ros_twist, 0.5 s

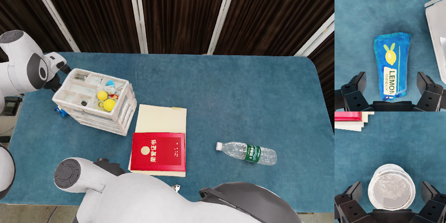R 275 209 28, -1 0 -100, -100 2 1, 80. L 614 414 64, -12 -1 -99, -61 -79 8, 70. Camera 243 -28 859, 35 0 -94, -1 -100 0

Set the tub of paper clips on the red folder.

right_twist: {linear: {x: 0.000, y: -0.001, z: -0.003}, angular: {x: -0.01, y: -0.01, z: 0.00}}
right_gripper: {position: 0.035}
left_twist: {linear: {x: 0.000, y: 0.000, z: 0.000}, angular: {x: 0.00, y: 0.00, z: 0.00}}
left_gripper: {position: 0.070}
